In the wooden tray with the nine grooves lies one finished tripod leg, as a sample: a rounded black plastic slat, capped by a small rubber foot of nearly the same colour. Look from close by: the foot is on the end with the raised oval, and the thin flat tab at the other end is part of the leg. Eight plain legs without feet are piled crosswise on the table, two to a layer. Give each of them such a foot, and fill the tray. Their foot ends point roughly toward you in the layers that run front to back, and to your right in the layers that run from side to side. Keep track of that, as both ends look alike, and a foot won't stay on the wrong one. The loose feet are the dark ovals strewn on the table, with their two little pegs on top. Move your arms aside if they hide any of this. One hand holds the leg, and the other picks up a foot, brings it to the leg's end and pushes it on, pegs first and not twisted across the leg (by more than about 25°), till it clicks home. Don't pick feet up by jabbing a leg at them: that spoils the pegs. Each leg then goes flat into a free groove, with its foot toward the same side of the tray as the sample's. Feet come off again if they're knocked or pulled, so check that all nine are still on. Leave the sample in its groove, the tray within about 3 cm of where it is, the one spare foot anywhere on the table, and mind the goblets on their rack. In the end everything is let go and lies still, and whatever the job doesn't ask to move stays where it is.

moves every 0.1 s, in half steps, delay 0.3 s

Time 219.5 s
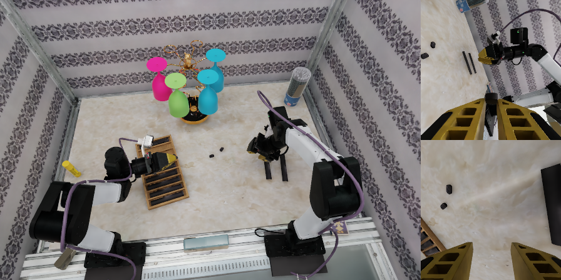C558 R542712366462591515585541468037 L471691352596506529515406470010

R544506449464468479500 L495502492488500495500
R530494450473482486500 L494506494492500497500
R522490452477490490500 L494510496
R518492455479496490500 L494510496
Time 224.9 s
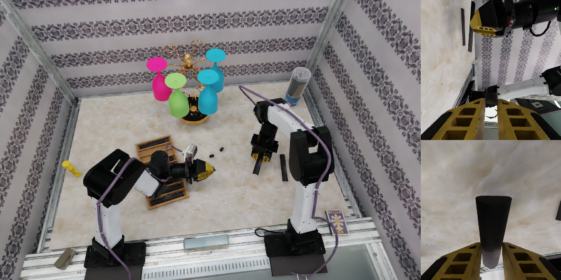C558 R548719363492596472594498465019 L503704346600504503504400506010

R462440499502558506490 L521494514
R476452500504536506490 L517496511
R482456501507520509490 L515492509
R484458501507512509490 L515490507
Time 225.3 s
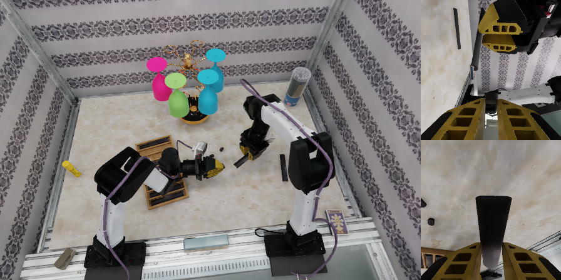C558 R534709362481596479561494421019 L512704348600503500503400502010

R484458501509508509490 L515490507
R486458501509506509490 L513490507
R488462501509504509490 L511492507
R490474501508502507490 L506498504
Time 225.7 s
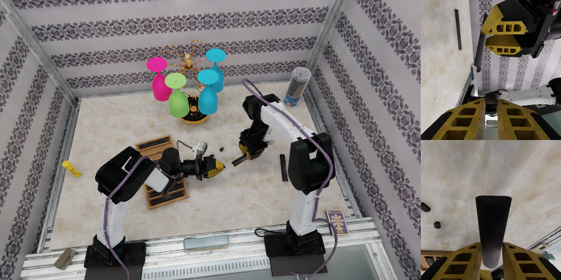C558 R534708362480596479552492415019 L512704349600503500503400502010

R494490502 L502500502
R498502500
R500504502
R502504502
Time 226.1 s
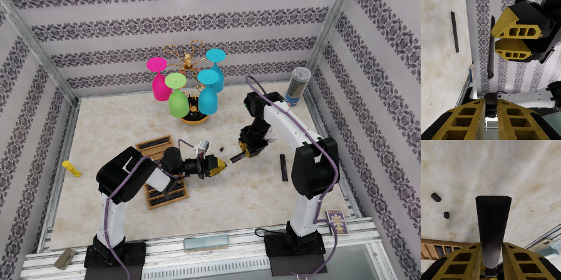C558 R532703362476596484550498414019 L514703349600502501502400501010

R502504502
R502504502
R502504502
R500504502
R502504502
R502504502
R500504502
R500504500
R498504500500498500490
R490504497500494500490
R485504493500492500490
R481504490500490500490
R479504488500490500490
R483504491500492500490
R489504493500494500490
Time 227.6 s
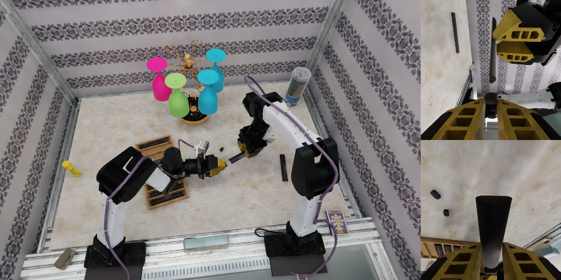C558 R531703362476596484552498414019 L514703349600502502502400501010

R492504497
R494504498
R496504498
R496504498
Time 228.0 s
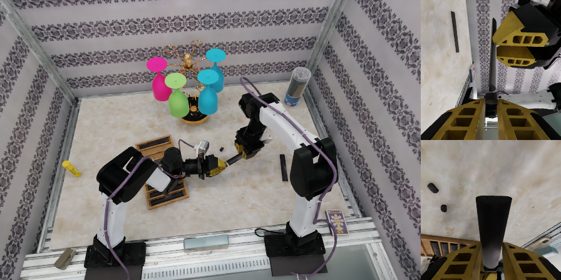C558 R529703361476596483554499416019 L514703349600502501502400501010

R496504498
R496504498
R498504498
R498504498
R498504500
R498504500
R498504500
R498504500
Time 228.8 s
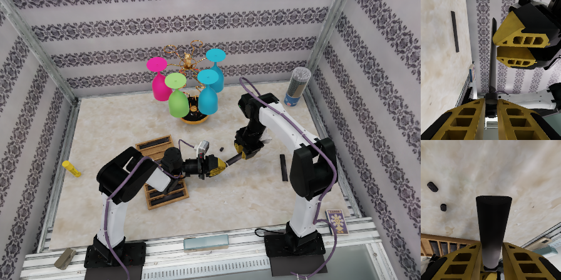C558 R528703360476596483555499416019 L514703349600502501502400501010

R498504500
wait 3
R466492473487496515490 L504490520502490498500
R434482447476494528490 L507480541506480494500
R406470422465490543490 L509468561509470493500
R385454401456490555490 L510458579511460489500
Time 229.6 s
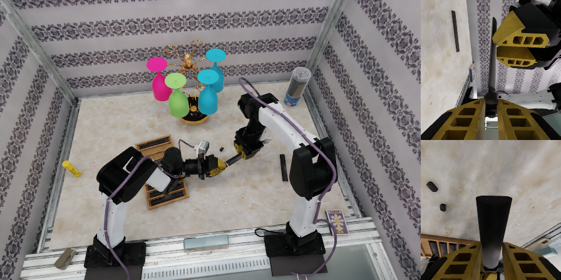C558 R528703360477596483555499417019 L514703349600502501502400502010

R387454401456490555490 L510458579513460489500
R389454403458490553490 L510456579513460489500
R391454403458490553490 L510456579513460489500
R391454403458492553490 L510456577513460489500
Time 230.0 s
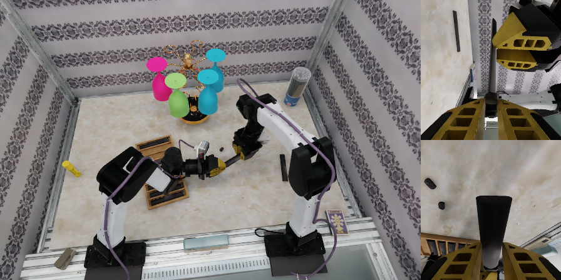C558 R527704360476595482556498417019 L514704349600502501502400502010

R427470434471494536490 L508470555509472493500
R465484465484498519490 L504482530506486494500
R480488478491500511490 L502486520504490496500
R493494489496500506490 L501492512504494498500
R493494489496500506490 L501490512504494498500
R491492489496500506490 L501490512504494498500
R491492489496500506490 L501490512504494498500
R491492489496500506490 L501490510504494498500
R491492489496500506490 L503490510504494498500
R491492489496500506490 L501492510504494498500
R491492489496500506490 L501492512504494498500
R491494489496500506490 L501492512504494498500
R491494489496500506490 L501492510504496498500
R491494489496500506490 L501492510504496498500
R491494489496500506490 L501492510504496498500
R493494489496500506490 L501492508
R493494489496500506490 L503492508
R493494489496500506490 L503492508
R493494489496500506490 L501492508502496498525
R493494489496500506490 L501492510502496498525
R495494492 L502492506502498498515
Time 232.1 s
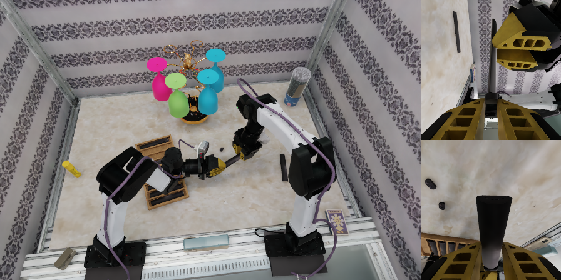C558 R527704360476595482556498417019 L514704349600502502502400502010

R519502510505502492490 L499498486500508500500
R529506518509504489490 L498502478498510500500
R527506520509502487490 L498502478498512500500
R531506518509502487490 L494500477500512500500
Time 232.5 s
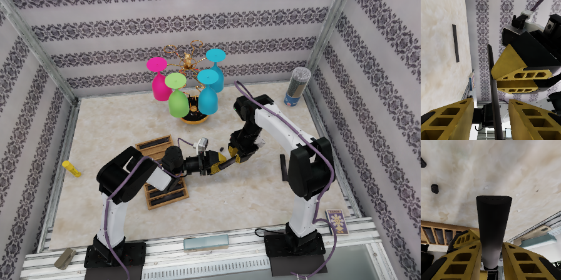C558 R522702356469592476558498418019 L515702353600501509501400501034

R531506516507502489490 L488500477500512498500
R537504511507500489490 L477510482494508504500
R544504507505498488490 L467522485487504507500
R540508503507478487490 L446546492486496521500
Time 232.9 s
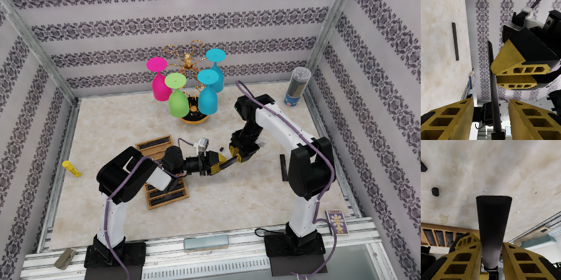C558 R523702356470592476557497418019 L515702353600501507501400501034

R532512497509460487490 L434568495487490535500
R508520495513426485490 L415574487514488555500
R490528495517400485490 L401572478541490569500
R470538498515378487490 L390564469568504584500
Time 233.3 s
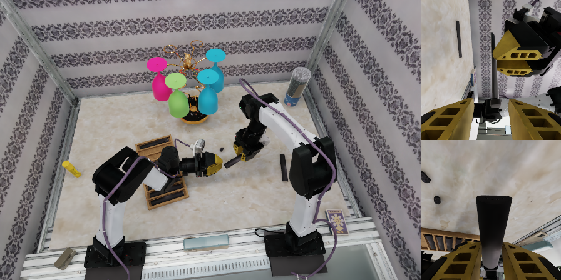C558 R527703358473594478559498420019 L510704352600505507505400502034

R464546499513366487490 L384566467581514595500
R466552503511362487490 L380572465580532605500
R470554504509360487490 L377578460576546610500
R469556506505358486490 L380566465568566610500
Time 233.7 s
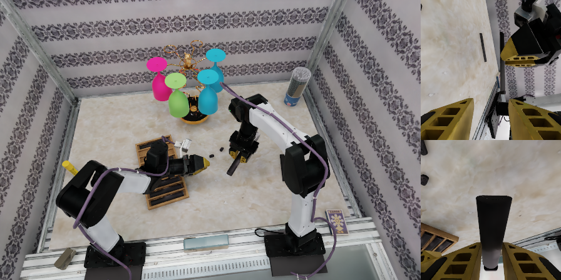C558 R524706356487596475589501455019 L497704351594528518532408476034

R469558508501356488490 L380552465562582607500
R465566509499358488490 L383542461548598602500
R461570509497360490490 L383536453537610597500
R467574509495382492490 L387536453523624586500
